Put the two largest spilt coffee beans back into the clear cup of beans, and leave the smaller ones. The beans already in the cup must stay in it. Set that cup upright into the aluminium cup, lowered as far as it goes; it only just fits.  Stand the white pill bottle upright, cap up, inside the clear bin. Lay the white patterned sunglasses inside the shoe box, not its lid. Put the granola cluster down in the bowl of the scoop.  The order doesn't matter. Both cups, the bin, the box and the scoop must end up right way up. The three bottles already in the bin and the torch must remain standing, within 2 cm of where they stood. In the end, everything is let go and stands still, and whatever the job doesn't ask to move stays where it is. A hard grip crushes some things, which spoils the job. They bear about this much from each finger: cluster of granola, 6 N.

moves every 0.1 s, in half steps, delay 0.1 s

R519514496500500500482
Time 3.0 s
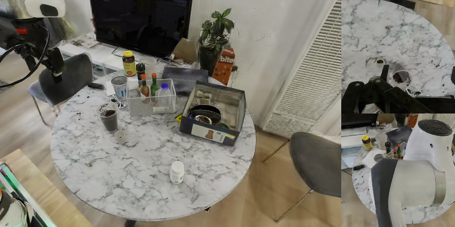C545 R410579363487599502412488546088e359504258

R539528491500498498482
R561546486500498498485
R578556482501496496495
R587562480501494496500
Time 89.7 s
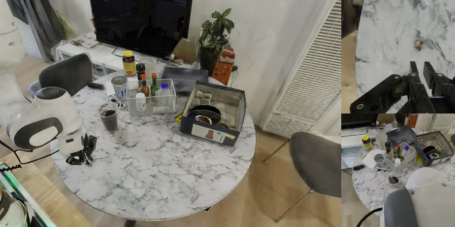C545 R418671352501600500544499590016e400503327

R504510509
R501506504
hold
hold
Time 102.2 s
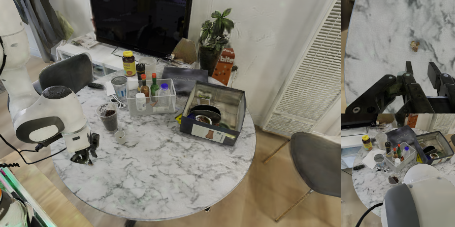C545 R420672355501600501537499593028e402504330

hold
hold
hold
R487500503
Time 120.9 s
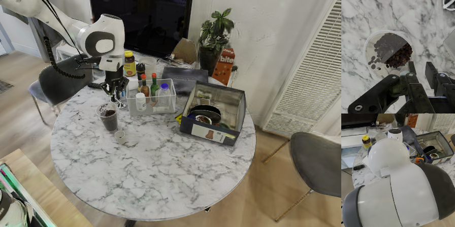C545 R435645419488598488574517565021e388512346

R498544493
R501546496
R502540500
R503538503
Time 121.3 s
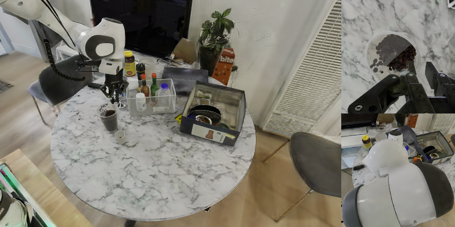C545 R434648418486598487575519563021e388513347

R503536503
R503536503
R504538501
R504534501
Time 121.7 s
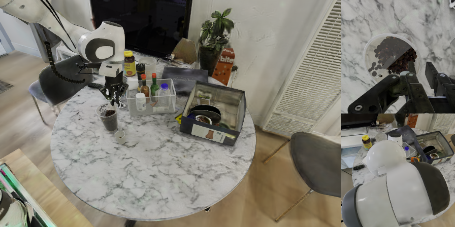C545 R434651418486598487575519563021e388514348

R506530501
R506524501
R508520502505498497500
R508518502505498497500
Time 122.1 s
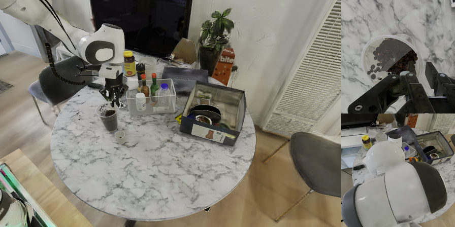C545 R433653418487598487576519563021e388515349

R506518501
R504516499
R504512499
R502506500
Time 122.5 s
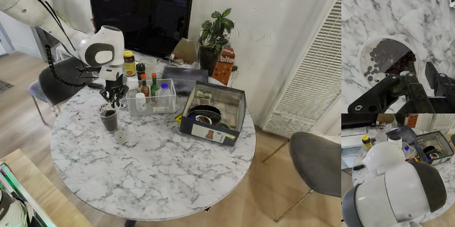C545 R434655418488599488576517563021e388515349

hold
hold
hold
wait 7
R500496502500500500479
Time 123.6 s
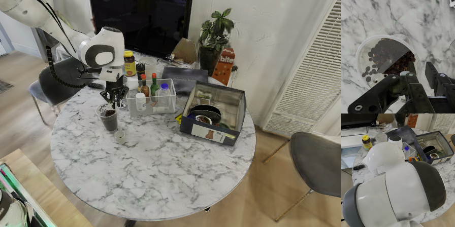C545 R434655418488599488575517564021e388515350

R500496502500500500479
R500496502500500500482
R500496500500500500492
hold
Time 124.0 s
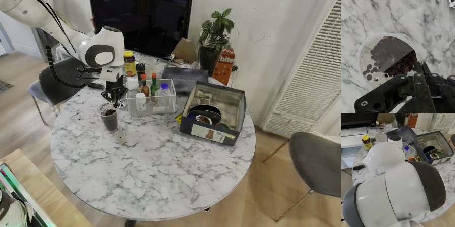C545 R434655418488599489575517564004e388515350

hold
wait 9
R502480500500496500497
R505458503500492500497
R504436515502478500497
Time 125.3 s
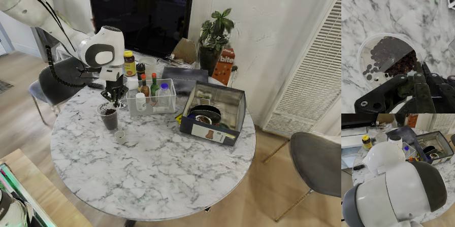C545 R434654419488599489575516564004e388515349

R502420527502464499497
R497418538502454499497
R494424544503448497497
R493436548503446497497
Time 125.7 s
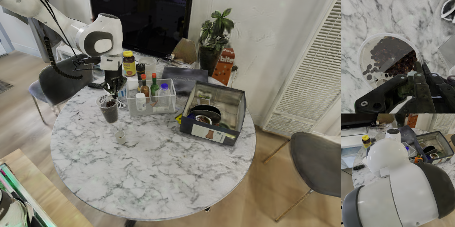C545 R434644423490599490564514576004e388512345

R492446550503446497497
R490452551501446496497
R489456553501446496497
R489458555499446496497
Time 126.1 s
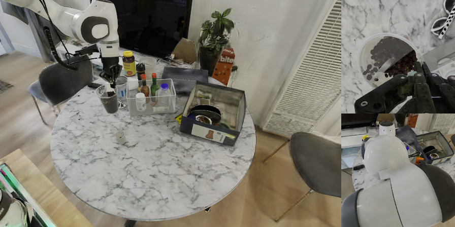C545 R432634431493599491542511590004e387510344

R490460557499446496497
R492462560499446496497
R494466560497446495497
R495472563497446495497
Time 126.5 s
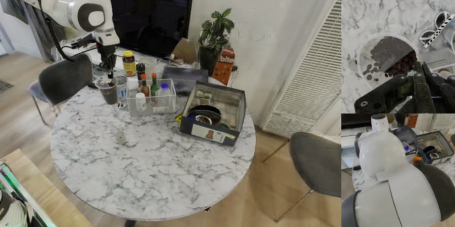C545 R429626439496600492517508598004e387510344

R497478565496446493497
R498482567496446493497
R498486569496446493497
R499486574495446495497
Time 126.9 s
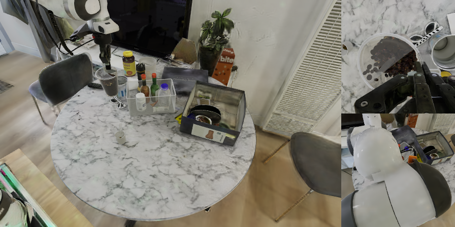C545 R426620448500600493490507599004e386512346

R499488574495446495497
R500488578493446494497
R499490580494446492497
R496494583494446492497
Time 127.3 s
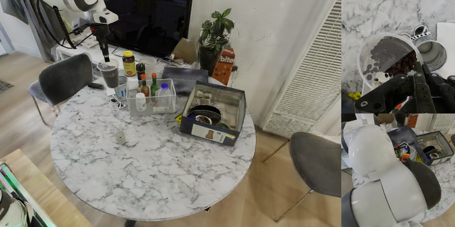C545 R423615457503600493464508593004e386516351

R496500585494446492497
R502508566493460494497
R505516563493466494497
R507520557493470494497
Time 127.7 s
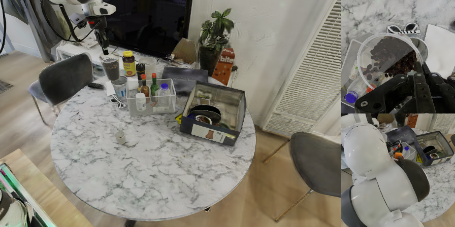C545 R420612466506600493443509582004e386522356

R507522555493472494497
R506522551495476495497
R509528541495478495497
R511532531495482495497
